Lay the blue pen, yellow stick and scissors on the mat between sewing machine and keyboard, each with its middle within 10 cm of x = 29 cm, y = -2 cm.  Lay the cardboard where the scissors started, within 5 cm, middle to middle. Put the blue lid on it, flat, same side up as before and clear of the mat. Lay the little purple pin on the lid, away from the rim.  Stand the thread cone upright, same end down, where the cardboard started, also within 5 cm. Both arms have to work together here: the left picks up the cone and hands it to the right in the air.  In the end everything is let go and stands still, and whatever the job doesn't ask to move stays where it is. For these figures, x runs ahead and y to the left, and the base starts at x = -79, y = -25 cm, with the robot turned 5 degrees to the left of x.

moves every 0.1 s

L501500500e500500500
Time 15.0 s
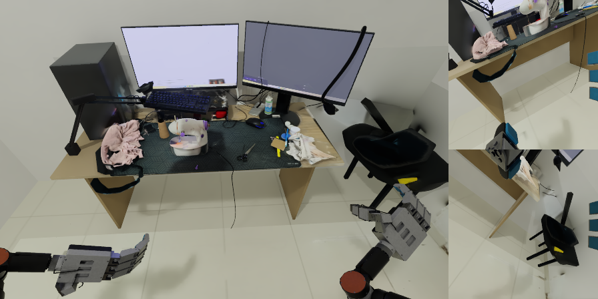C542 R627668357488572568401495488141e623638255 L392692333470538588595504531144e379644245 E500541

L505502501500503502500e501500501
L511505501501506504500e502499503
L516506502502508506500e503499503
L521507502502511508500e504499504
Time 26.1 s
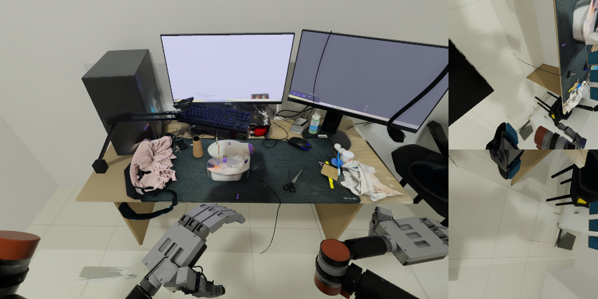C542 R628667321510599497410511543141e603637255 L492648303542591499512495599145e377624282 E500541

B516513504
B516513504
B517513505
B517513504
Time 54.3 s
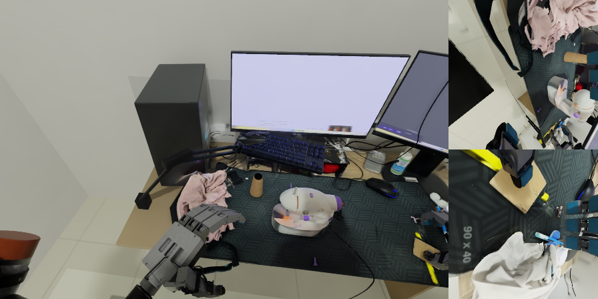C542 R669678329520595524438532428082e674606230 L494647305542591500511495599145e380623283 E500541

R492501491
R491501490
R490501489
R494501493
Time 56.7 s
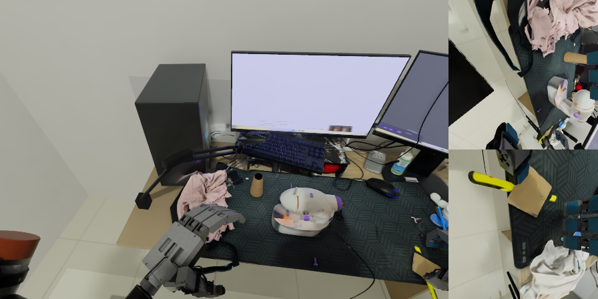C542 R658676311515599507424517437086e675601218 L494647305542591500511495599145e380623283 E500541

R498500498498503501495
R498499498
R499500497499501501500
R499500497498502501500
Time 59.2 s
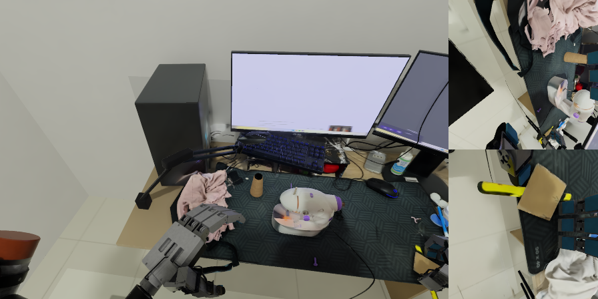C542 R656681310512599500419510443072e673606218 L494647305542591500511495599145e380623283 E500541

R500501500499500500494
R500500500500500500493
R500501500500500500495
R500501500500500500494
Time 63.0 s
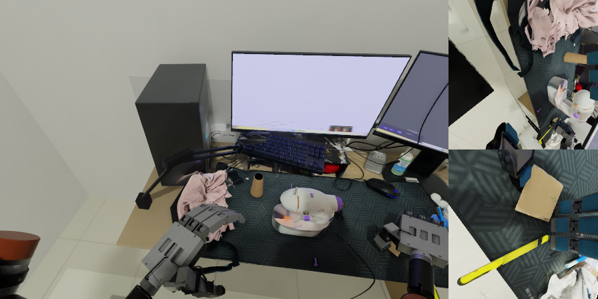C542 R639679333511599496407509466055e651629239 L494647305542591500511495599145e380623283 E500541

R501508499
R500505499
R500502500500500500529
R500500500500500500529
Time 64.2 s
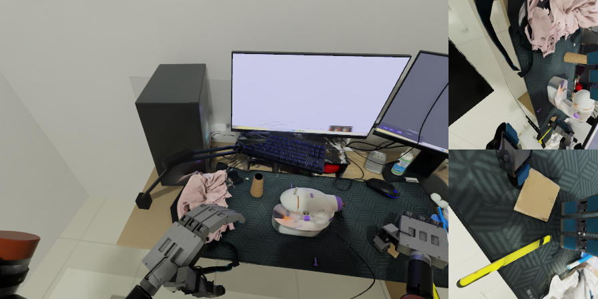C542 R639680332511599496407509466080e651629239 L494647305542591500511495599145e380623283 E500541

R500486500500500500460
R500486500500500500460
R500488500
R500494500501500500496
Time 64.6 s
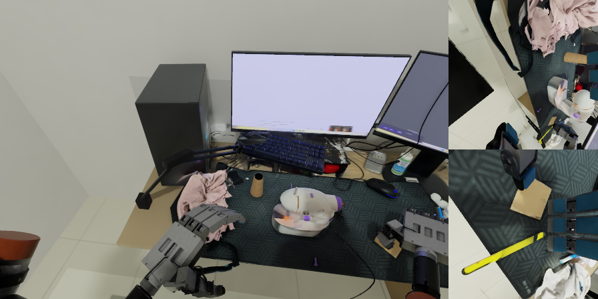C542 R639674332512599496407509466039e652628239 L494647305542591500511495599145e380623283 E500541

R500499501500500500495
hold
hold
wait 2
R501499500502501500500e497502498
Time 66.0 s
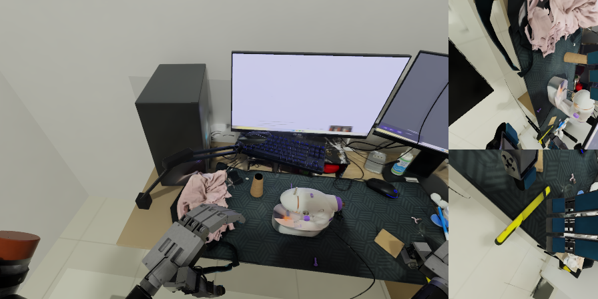C542 R652675311518598506402518510034e626637219 L494647305542591500511495599145e380623283 E500541

R511518446496514496500e465500472
R505515456496510497500e473498478
R502510472497506498500e484498488
R500504489e494499496
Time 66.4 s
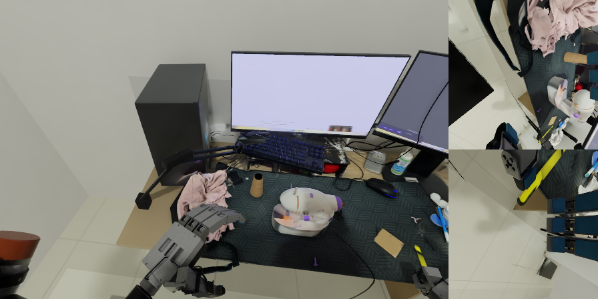C542 R654680296523597499405522521035e616637212 L494647305542591500511495599145e380623283 E500541

R499501498
hold
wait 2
R500506498
R501511497500499500500
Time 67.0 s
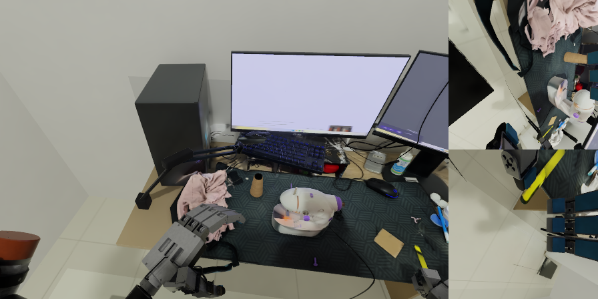C542 R654682295523597499405522521035e616637212 L494647305542591500511495599145e380623283 E500541

R501507498
R500506499499500500491
R500509499500500500491
R500506499500500500494
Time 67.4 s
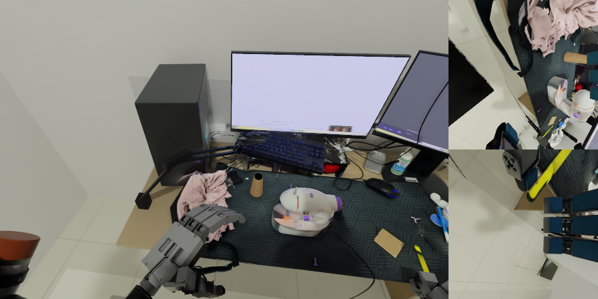C542 R654685295523597499405522521023e616637212 L494647305542591500511495599145e380623283 E500541

R500503500499500500493
R500503500500500500491
R500502500500500500493e506500503
R500501500500500500491e506500502
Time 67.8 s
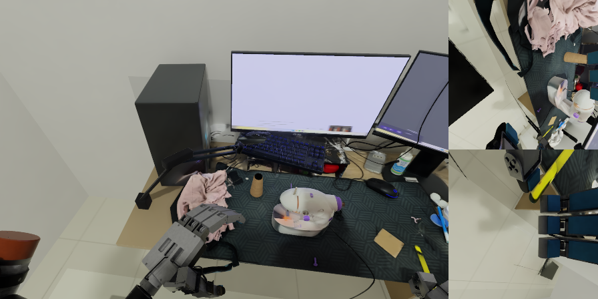C542 R654687295522597498405522521004e617637213 L494647305542591500511495599145e380623283 E500541

R500500500500499500491
R500500499
hold
hold
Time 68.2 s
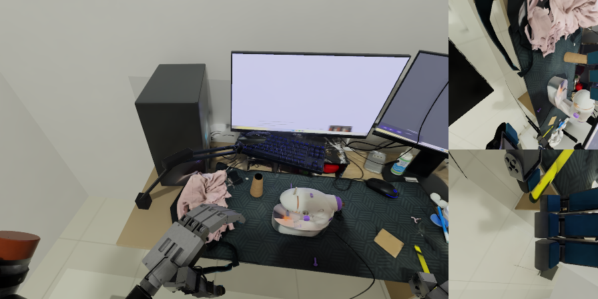C542 R654687295522597498405522520000e617637213 L494647305542591500511495599145e380623283 E500541

hold
hold
R499494501
R499489501
R496489502
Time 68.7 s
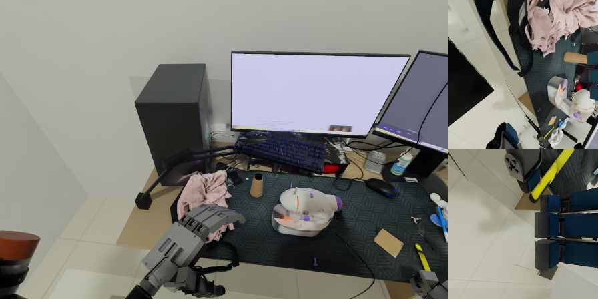C542 R654684295522597498405522520000e617637212 L494647305542591500511495599145e380623283 E500541

R492490504
R491491505
R491491505
R495494503
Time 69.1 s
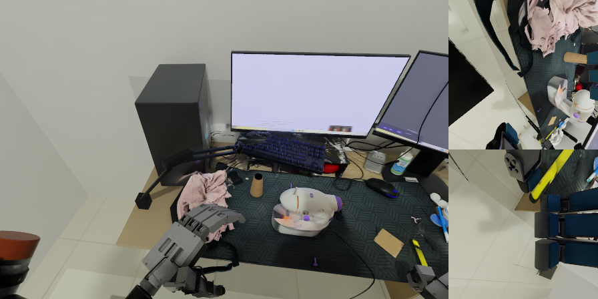C542 R650680297522597498405522520000e616637213 L494647305542591500511495599145e380623283 E500541

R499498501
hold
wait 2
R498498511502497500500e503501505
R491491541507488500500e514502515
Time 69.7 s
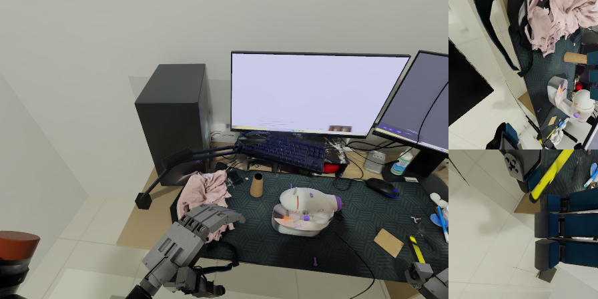C542 R650679299522597500404522519000e616637214 L494647305542591500511495599145e380623283 E500541

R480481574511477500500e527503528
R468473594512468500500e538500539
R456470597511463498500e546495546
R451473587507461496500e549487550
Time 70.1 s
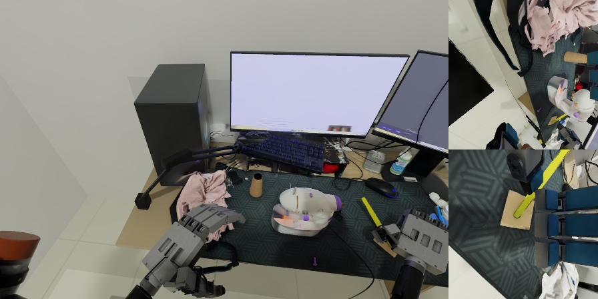C541 R626666341514595528407522470000e629634231 L488645305542591500511495599145e374621283 E500541

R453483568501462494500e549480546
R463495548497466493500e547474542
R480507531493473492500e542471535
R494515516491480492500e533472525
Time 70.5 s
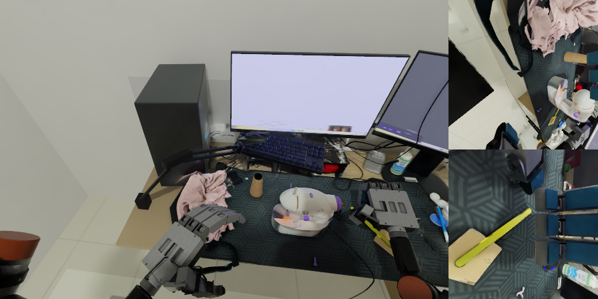C542 R618669360508596526435525428000e653626248 L494647305542591500511495599145e380623283 E500541

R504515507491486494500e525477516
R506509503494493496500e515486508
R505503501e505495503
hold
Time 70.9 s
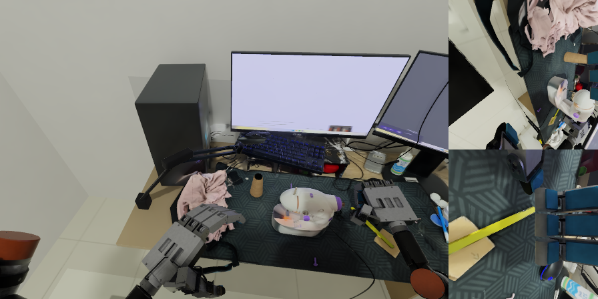C542 R619673361511597520443522421000e659620252 L494647305542591500511495599145e380623283 E500541

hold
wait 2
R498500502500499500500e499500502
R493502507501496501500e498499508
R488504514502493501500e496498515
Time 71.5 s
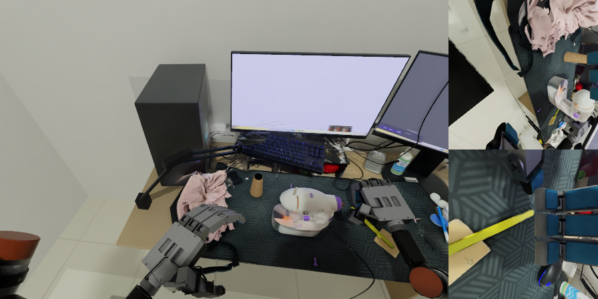C542 R617673364508597521446522419000e659620254 L494647305542591500511495599145e380623283 E500541

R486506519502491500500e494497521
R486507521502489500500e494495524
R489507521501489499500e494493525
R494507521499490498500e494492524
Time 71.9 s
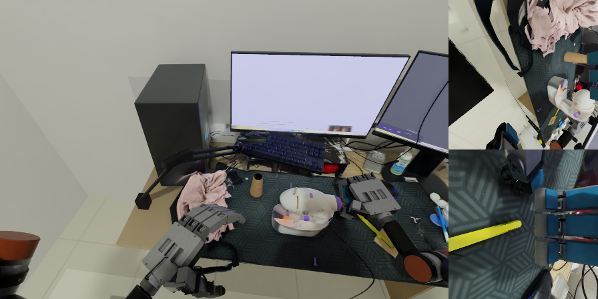C542 R611677372504597523460523411000e656618264 L494647305542591500511495599145e380623283 E500541

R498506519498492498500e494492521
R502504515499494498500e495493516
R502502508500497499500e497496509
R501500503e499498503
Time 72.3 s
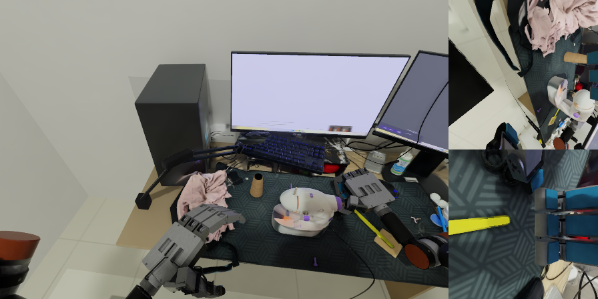C542 R611679377504597522467522408000e654615270 L494647305542591500511495599145e380623283 E500541

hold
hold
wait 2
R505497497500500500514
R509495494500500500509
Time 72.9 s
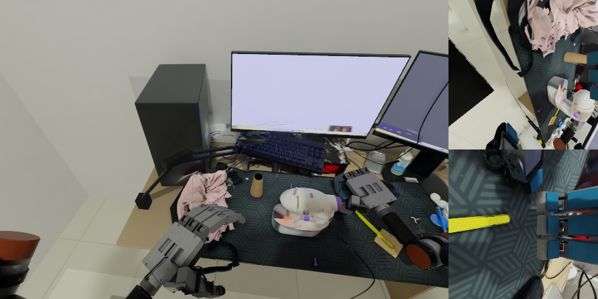C542 R612678377504597522468523408003e655615270 L494647305542591500511495599145e380623283 E500541

R511496493
R511496492
R509496493
R508498492499503500505
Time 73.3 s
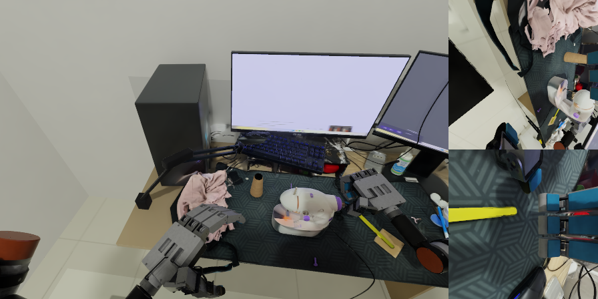C542 R616676374504597522468523408008e660613267 L494647305542591500511495599145e380623283 E500541

R508499490498506501500
R508500488498506502500
R508500488498507501500
R507500489498507501500
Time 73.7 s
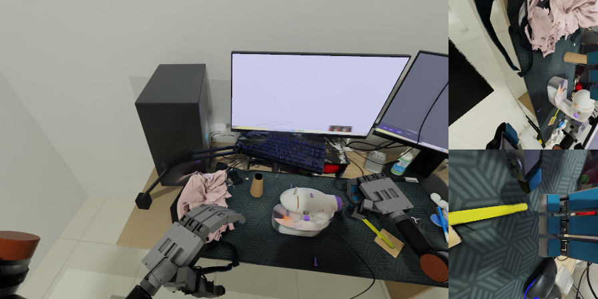C542 R620676369506598519457520412010e662614260 L494647305542591500511495599145e380623283 E500541

R506501489498506502505
R507501489498506502505
R507501488498506502500
R507501488498507501500
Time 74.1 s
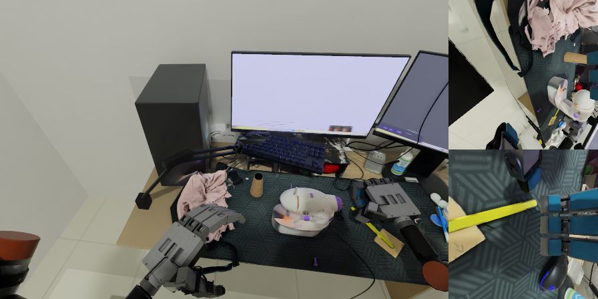C542 R624676364505599516448516416014e663615255 L494647305542591500511495599145e380623283 E500541

R506501488498507501500
R505501488498506502505
R507501488498506501505
R507501488499506501500
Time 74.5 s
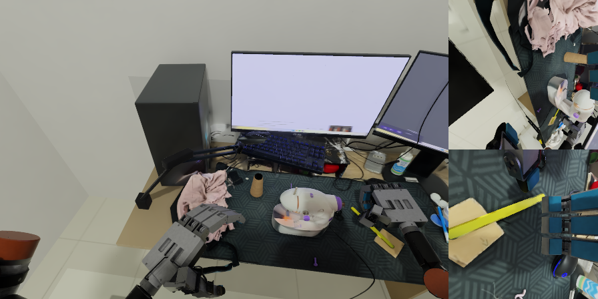C542 R627676359505599513440513421017e663617250 L494647305542591500511495599145e380623283 E500541

R506502489499507502500
R506502489498507502500
R506501488498506502505
R506501488498506501505
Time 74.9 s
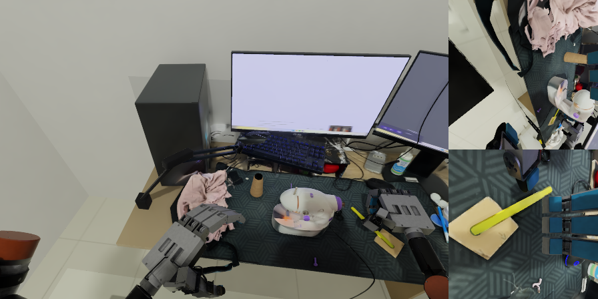C542 R630676354504599510431510428019e663619245 L494647305542591500511495599145e380623283 E500541

R507501489498507501500
R507501489498507502500
R506501489498506502500
R506501489498506501505
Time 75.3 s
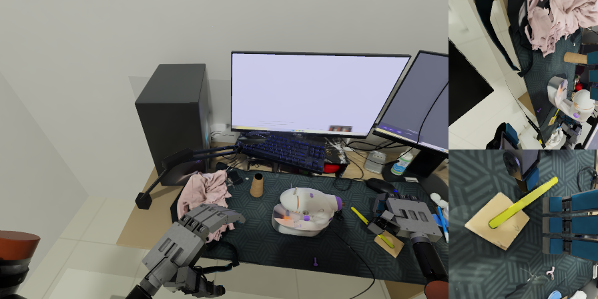C542 R633677349503600506424507435021e662620242 L494647305542591500511495599145e380623283 E500541

R506501489498506501505
R505501490499505501500
R505501491499505501500
R504501492499505501500
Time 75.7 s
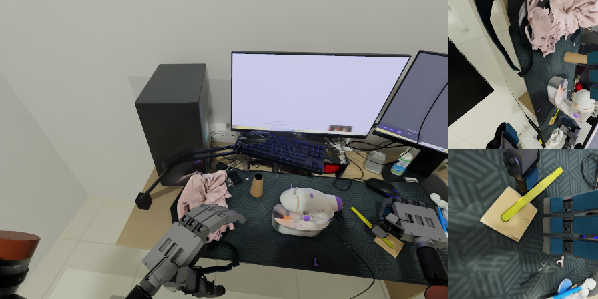C542 R636677345503600504419505442024e661621239 L494647305542591500511495599145e380623283 E500541

R503500493499504501500
R503500494499503501500
R503501495499503501506
R503501495499503501506
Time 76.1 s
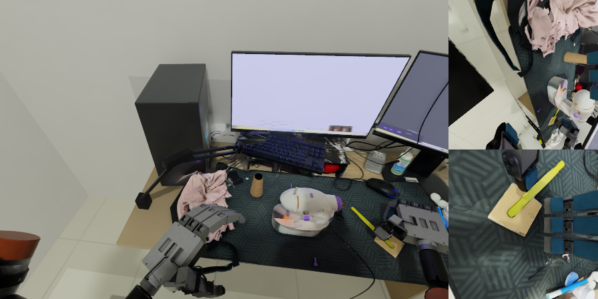C542 R637677342501600503416503446028e660622238 L494647305542591500511495599145e380623283 E500541

R503500495499503501500
R502500495
R502500496500502500500
R503501496499503500500
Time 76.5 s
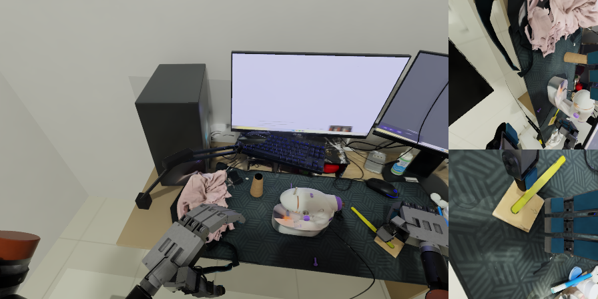C542 R638677340501600501414502449029e660622237 L494647305542591500511495599145e380623283 E500541

R501501497
R501500497500501501500
R502500497500502500500
R502500498
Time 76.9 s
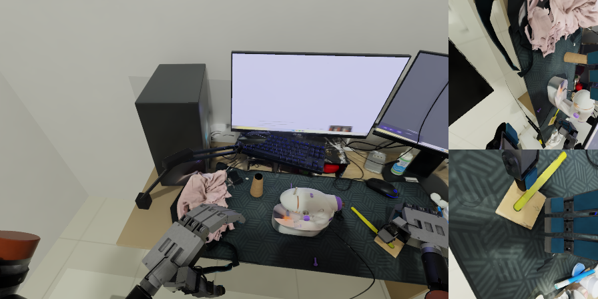C542 R639677339501600501413501451029e659623236 L494647305542591500511495599145e380623283 E500541

R501500498500501501500
R501500498
R501501498499501500500
R501501498
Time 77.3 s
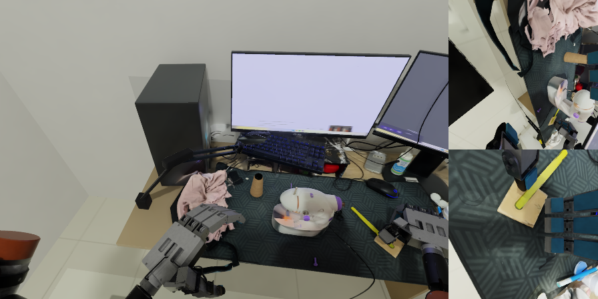C542 R640677338500600500412500453029e659623236 L494647305542591500511495599145e380623283 E500541

R501500498500501500500
R501500498500502500500
R501500498
R501500498500501501500
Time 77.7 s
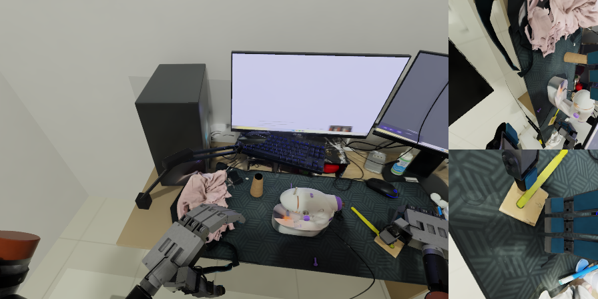C542 R640677337500600500411500455029e659623235 L494647305542591500511495599145e380623283 E500541

R501500498
R501500498499501500500
hold
hold
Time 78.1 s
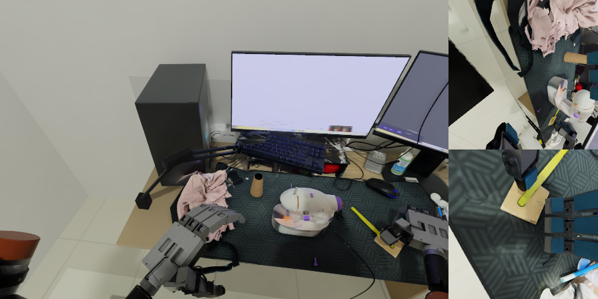C542 R640677337500600499410500456029e658624235 L494647305542591500511495599145e380623283 E500541

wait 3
R501505498501502499500
R501511497501503498500
R500511498
R500508499
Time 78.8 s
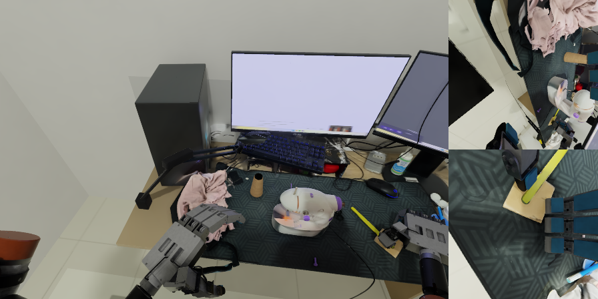C542 R641681336501600500409501458029e656625235 L494647305542591500511495599145e380623283 E500541

R500506500500500500491
R499504500500500500491
R500504500500500500493
R500504500500500500495
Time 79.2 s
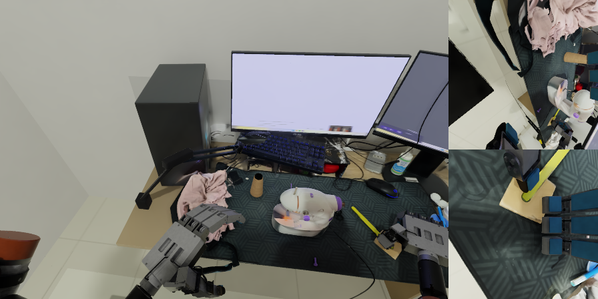C542 R641683336501600500409501458015e656625236 L494647305542591500511495599145e380623283 E500541

R500503500500500500493
hold
R500501500
hold
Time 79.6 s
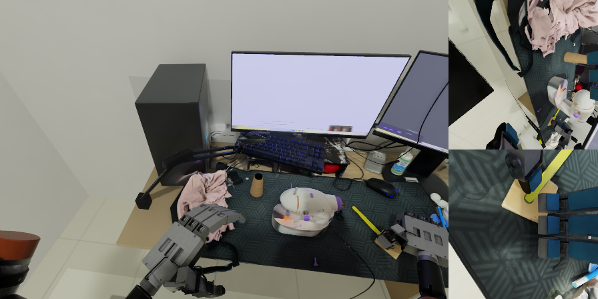C542 R641684336501600500409501458006e656626236 L494647305542591500511495599145e380623283 E500541

hold
hold
R498500505500498500500
R496500511500497500500
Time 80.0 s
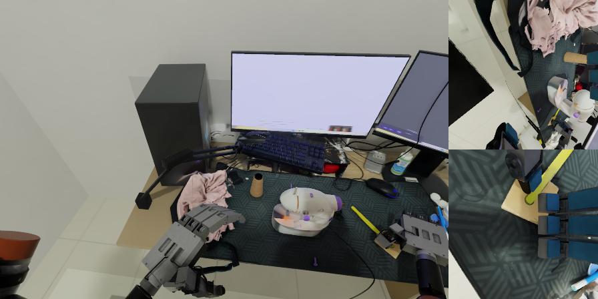C542 R640684337501600500410501457006e656626236 L494647305542591500511495599145e380623283 E500541

R497499513500497500500
R498500507
R499500506500498500500
R497500510
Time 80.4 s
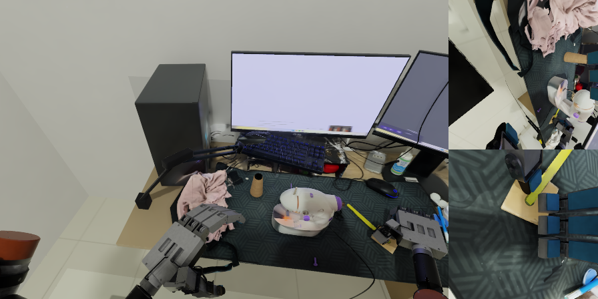C542 R639684341501600500412501453006e656625239 L494647305542591500511495599145e380623283 E500541

R498499510500498500500
R497499508500497500500
R499500505
R499500505500499500500
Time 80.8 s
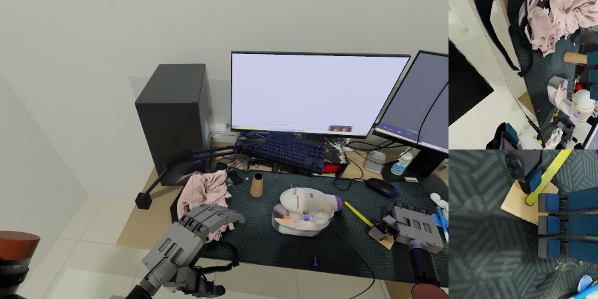C542 R638684344501600500413501451006e656625241 L494647305542591500511495599145e380623283 E500541

R498500506500498500500
R498500506
R499499505500498500500
R498499505
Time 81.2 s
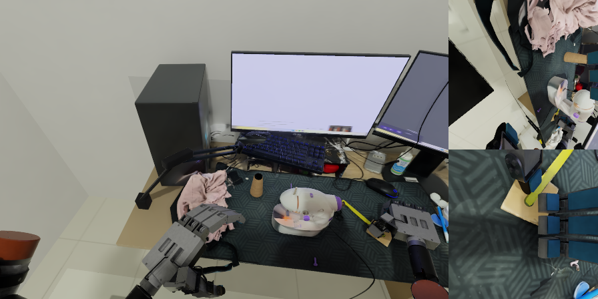C542 R637684347501600500415501448007e656625242 L494647305542591500511495599145e380623283 E500541

R499500505500499500500
R499500503
R499500503500499500500
R499500503
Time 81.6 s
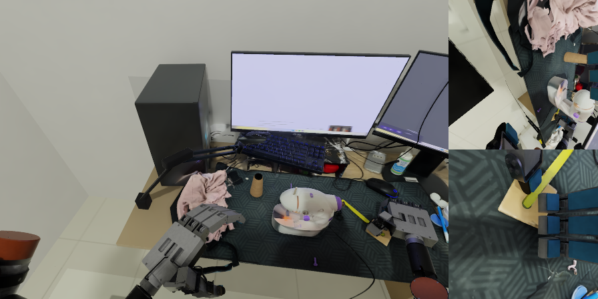C542 R637684348501600500415501447007e656625243 L494647305542591500511495599145e380623283 E500541

R499500503500499499500
R499500503
R499500503500499500500
R499500502
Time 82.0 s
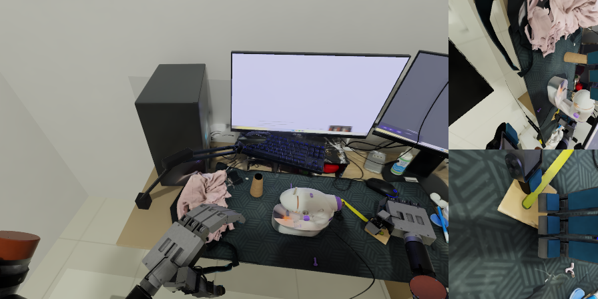C542 R636684350501600500416501446007e656624244 L494647305542591500511495599145e380623283 E500541

R500499502500499500500
R499500502
R499500502
R499500502500499500500
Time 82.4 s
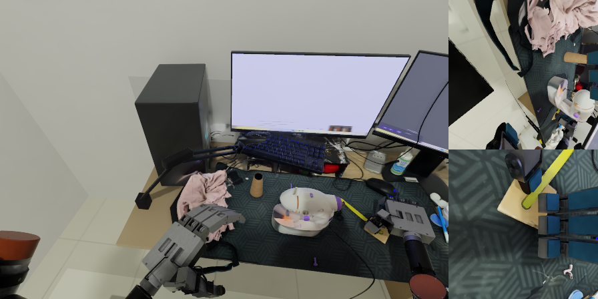C542 R636684351501600500417501445007e656624245 L494647305542591500511495599145e380623283 E500541

R500500502
R500500502
R499500502500499500500
R499500502
